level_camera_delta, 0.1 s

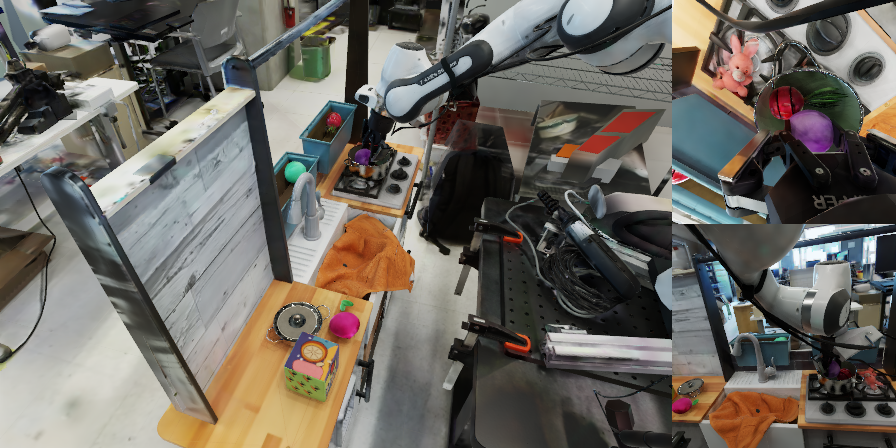R 100 628 1013, -22 97 10, 31 17 -94, 54. Camera 883, 0 66 75, 100 -1 0

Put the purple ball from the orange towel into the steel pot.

R498507500498498500460
